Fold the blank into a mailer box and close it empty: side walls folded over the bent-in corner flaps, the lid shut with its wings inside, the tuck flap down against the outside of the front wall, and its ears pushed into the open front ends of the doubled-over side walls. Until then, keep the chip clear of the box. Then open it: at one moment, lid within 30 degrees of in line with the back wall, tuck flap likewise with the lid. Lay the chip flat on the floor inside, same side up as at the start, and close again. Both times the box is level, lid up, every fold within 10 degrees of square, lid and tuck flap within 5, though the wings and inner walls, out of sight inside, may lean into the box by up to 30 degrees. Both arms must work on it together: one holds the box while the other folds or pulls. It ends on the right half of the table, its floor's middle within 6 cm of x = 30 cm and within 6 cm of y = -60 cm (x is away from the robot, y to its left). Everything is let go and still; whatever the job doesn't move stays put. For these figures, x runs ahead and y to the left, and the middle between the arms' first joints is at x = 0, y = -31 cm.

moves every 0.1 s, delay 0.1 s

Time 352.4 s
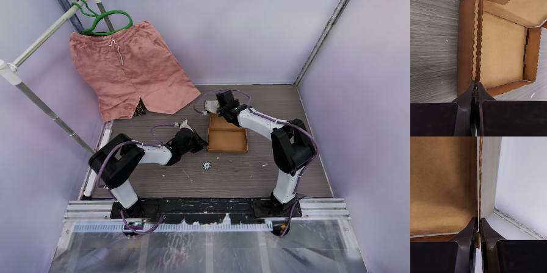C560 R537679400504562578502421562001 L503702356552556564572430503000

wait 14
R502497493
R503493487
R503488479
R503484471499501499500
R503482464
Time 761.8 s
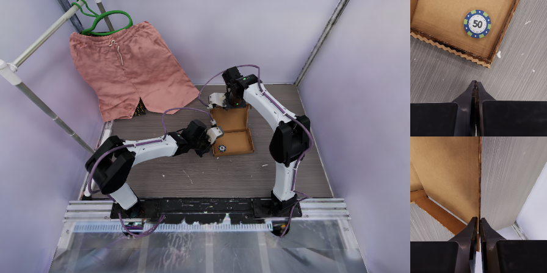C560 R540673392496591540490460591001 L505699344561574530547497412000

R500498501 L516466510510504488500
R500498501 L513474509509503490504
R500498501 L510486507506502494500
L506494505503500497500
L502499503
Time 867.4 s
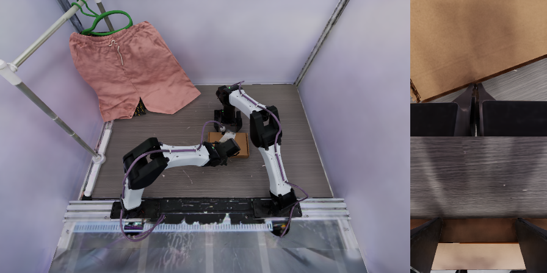C560 R529711376502600496600498497086 L520708339522581555592501462000

R500501498
hold
hold
hold
hold
L499500501
hold
L499500502
L499500502
hold
hold
L499499502
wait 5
R499501498
R499501498 L499500498
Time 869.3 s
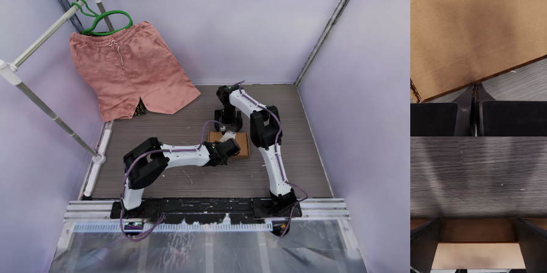C560 R529711376502600496600498497086 L520708339522580555592501462000

R499501498 L499500495
L498499492
L498499489
L498498487
L498497484
L497497482
L497497483
L496497485
L496497485
L496497485
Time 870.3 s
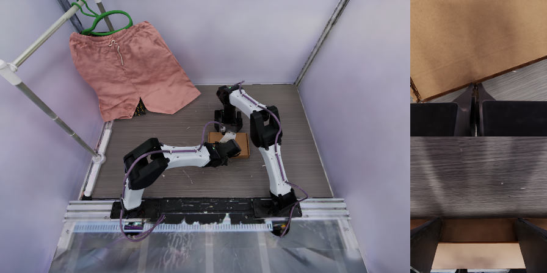C560 R529711376502600495600498497086 L520708339521580556593502463000

L496497485
L496498486
R501502503 L497499489
R502502506 L498501492
R502502507503501500500 L498504493498502502500
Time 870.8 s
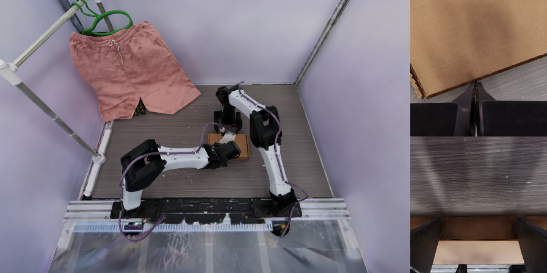C560 R528711374502600493600498498086 L520706337522579558593501463000

R502502507503501500500 L498506494498502502500
R502502507503501500500 L498505495498502502500
R502501508503501500500 L499504497
R501500508503501500500 L500502498
R501499506 L501502498
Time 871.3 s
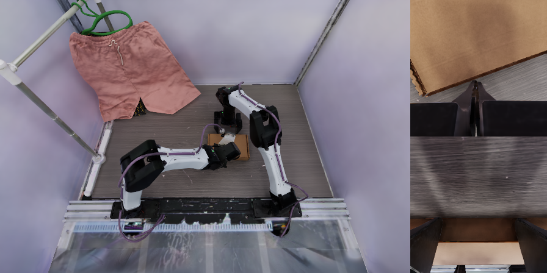C560 R528711374502600492600498498086 L519706336521580557593502463000

R500499505 L501502499
R500499504 L501502499
R501499503 L501501499
R501499502
R501499502
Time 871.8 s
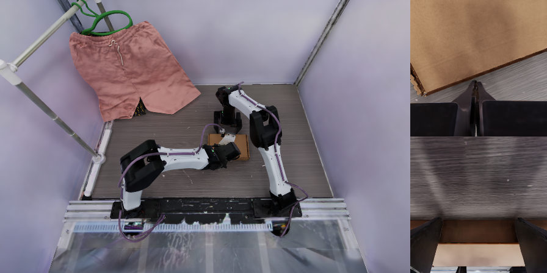C560 R528711374502600493600498497086 L519707335521580556593501462000

R501499502
R501499502
hold
R500499501
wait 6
R501494504 L496494497503505498540
R502488506500500499500 L492488494506510497540
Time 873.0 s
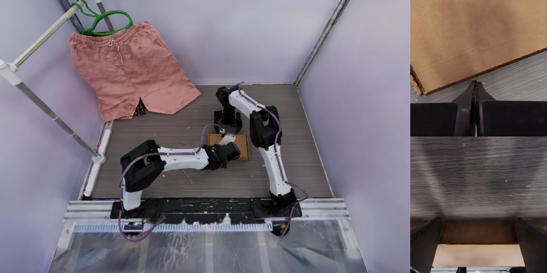C560 R528711375502600494600498497086 L519707335521580556592502461008

R502476512505500499500 L489484490507513495540
R504467512509499499500 L495474490508515492532
R505468507509499498500 L504472493508513490528
R508469506516499499500 L500478497508516489516
R509467508523499501500 L492486499507520489500
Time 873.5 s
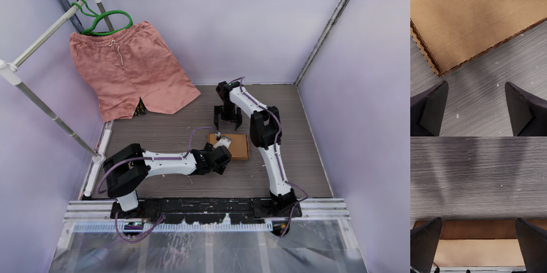C560 R529706380503600502600497496086 L512703331532576556585503448070

R513468504527499501500 L485490501507524489500
R512470508530499501500 L486486505508527487500
R512476511530499501500 L490482509509527485500
R512481510529499500500 L491482506510528485500
R512483509529498500500 L490484503510529486500
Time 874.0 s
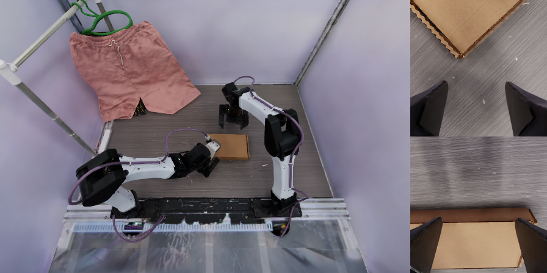C560 R536700377504596528600498495086 L500703330551571548569500427070

R513482509530498500500 L488485501510530486500
R512479510531498500500 L487485501509530486500
R512476511531498500500 L486485500509530486500
R512476512531498500500 L486485499509530486500
R512477510531498500500 L485486497510530486500
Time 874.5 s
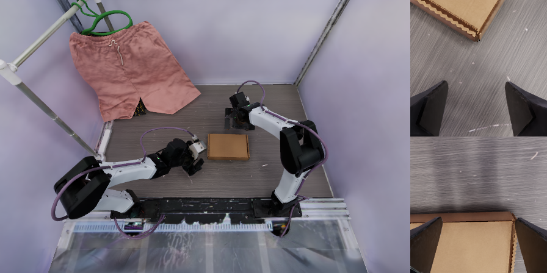C560 R542697376504585553600498495086 L489702332569563536546499411070

R513480506529498499500 L490491500508529487500
R514482502528499499500 L496495502507528488500
R510486502520499499500 L500499503505527489500
R505489501513499499500 L501502504503526489500
R500489505508498500500 L502498508503526489500
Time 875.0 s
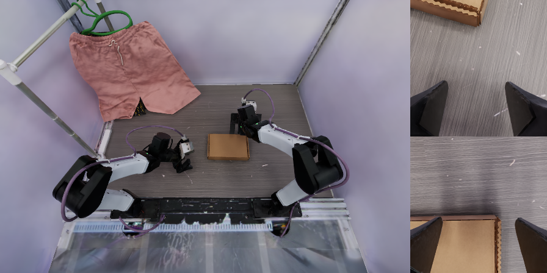C560 R547696374505572570600499495086 L482705333581556518523498403070

R500493503506498500500 L502496508503525488500
R500494501505498499500 L503495503503520490500
R500494501505499499500 L502496499501516491500
R500495500504499500500 L502496498500513492500
R500495500504499500500 L502495504499511493500
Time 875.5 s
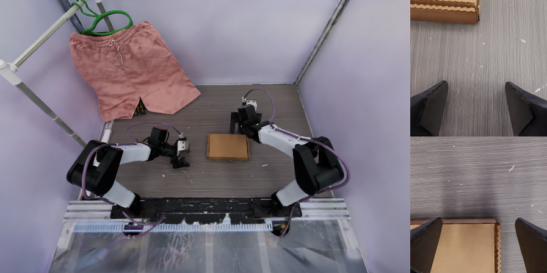C560 R547695375505570571600499495086 L481706337586550503504501400070

R500495500504499500500 L501496506499510493500
R500495501503499500500 L501496504499508494500
R499496501 L502496503498505494500
L502496503498502495500
L503495503497501495500
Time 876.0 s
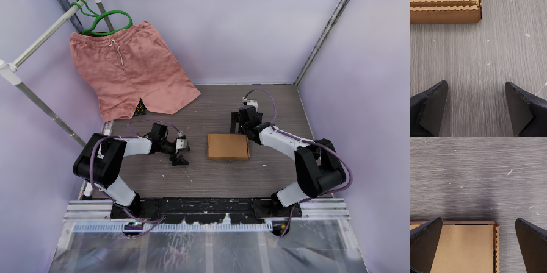C560 R547693375504568574600499496086 L480707340587549499497502400070

L503494503498501495500
R501502499 L503493503498501495500
R501502499 L503493502498501495500
L503493502498501495500
L503493502498501495500
L503494502498501496500
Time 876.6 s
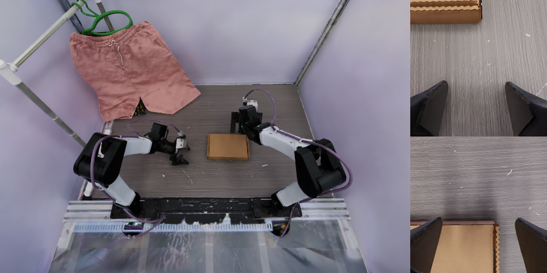C560 R547694375504568574600499496086 L480707340588548499498501400070

L502497500498501497500
L502499498
L500500498
hold
hold
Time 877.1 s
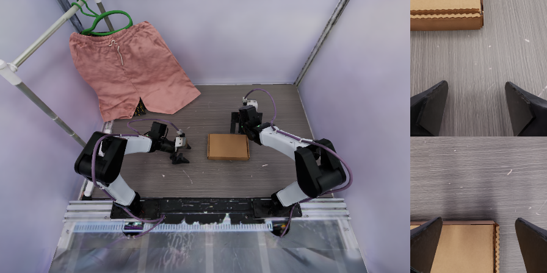C560 R547694375504568573600499496086 L481706341589545497496500400070

hold
hold
hold
R508496493498499499500 L510502511500498501500
R517492486496498499500 L521502522500497501500
R519490483496497498500 L524502526500496501500
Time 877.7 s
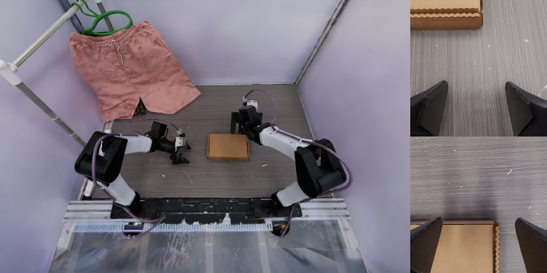C560 R549693374504568573600498496086 L482706342590544497498497400070

R525485481495497499500 L531503530502497502500
R526485479495497499500 L534504530503497502500
R520492482494497500500 L527503526503497502500
R521491480494497500500 L523504521504497502500
R522490478493496500500 L520503516504498502500
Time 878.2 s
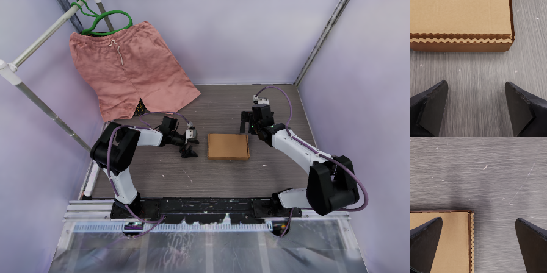C560 R558685370505568573600498496086 L492708350590544496498496400070

R528491472493497500500 L521504516504498502500
R531490467494498500500 L522504515504499502500
R527494466494498500500 L519504513504498502500
R526498463493498501500 L515502511504498502500
R526500463492497501500 L513501509505498501500
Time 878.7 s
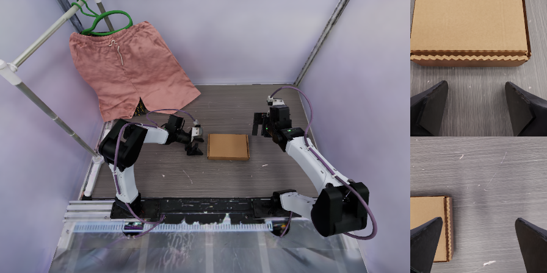C560 R571678361507568573600497493086 L498709353589545496497495400070

R524501465492497501500 L511500507505498501500
R524499465493497502500 L511500507505498501500
R523498465493496502500 L511500506504498501500
R520500467493496503500 L511500506504498502500
R521498468494497503500 L512500507504498502500
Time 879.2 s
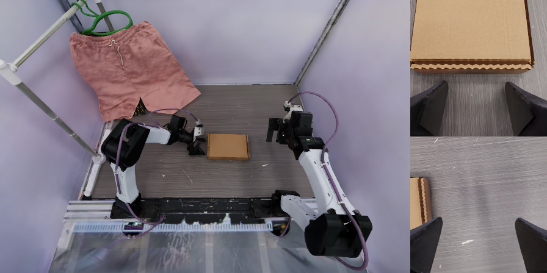C560 R585674349510570571599497489086 L500709353589545496498495400070

R521497470495498503500 L513500508505498501500
R523494472496499503500 L512500507505498501500
R514494483498499502500 L516501507504497501500
R504493494500498502500 L521500508504497501500
R496493502501497502500 L529499509505497501500
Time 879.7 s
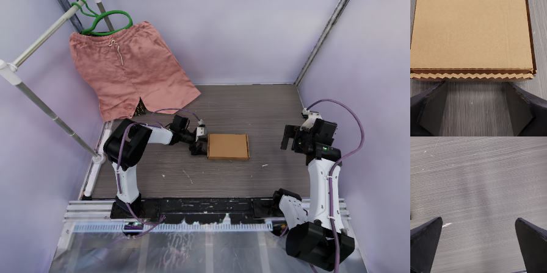C560 R595674340514572568599496484086 L504710353589545496498495400070

R495493503501497503500 L533499509505497501500
R495493503501497503500 L537499509504497501500
R495493503501497503500 L538500509504496501500
R494493503501497502500 L540500509504496501500
R495493503501497502500 L541501508504496501500
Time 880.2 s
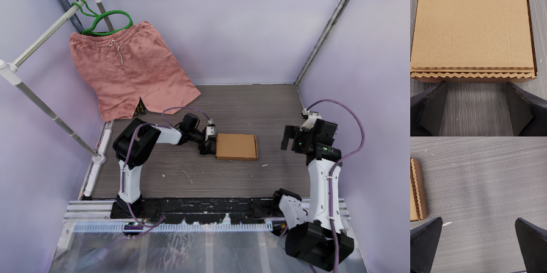C560 R595674340513572568599497485086 L516710354589546495497495400070

R496493503501498502500 L542501507503496502500
R498494503 L542502507503496502500
R498497503 L540502506503496502500
L538502506503496502500
L526502505502496502500
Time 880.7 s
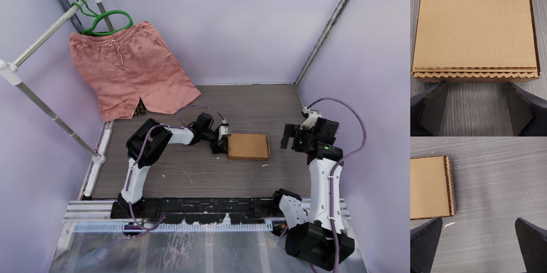C560 R594672341510572569599499487086 L531710355589546495496497400070

L523503504502496502500
L521503504502496502500
L522503504502496501500
L521503502502497501500
L518503501502497501500
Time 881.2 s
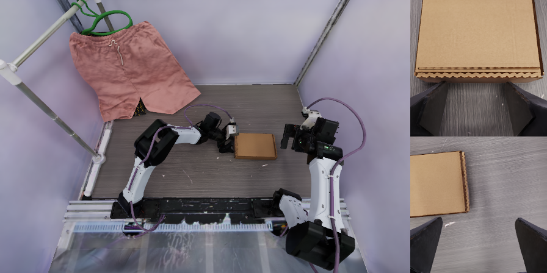C560 R594672341510572569599499487086 L538710356589546495496497400070

L516503501502497502500
L515503501502496502500
L512503501502497502500
L512503501503497501500
L512503501503497501500
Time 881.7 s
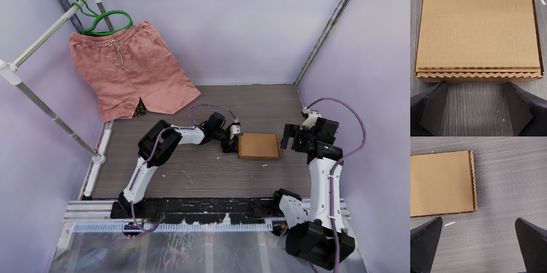C560 R594672341510572569599499487086 L542710356589546495496497400070

L512502501503497501500
L511503501503497501500
L509502501503497501500
L507502501503497501500
L506502501503497501500
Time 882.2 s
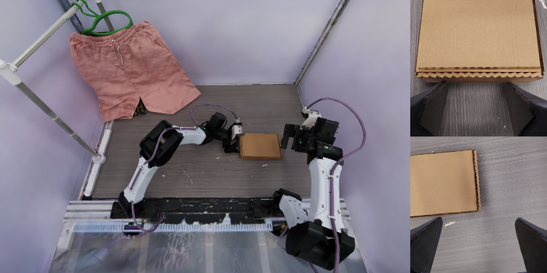C560 R593672341510572569599499486086 L543710356589546495496497400070

L506502501503497501500
L506502501503497501500
L505502501502498501500
L504502501
L502502502
L500502502
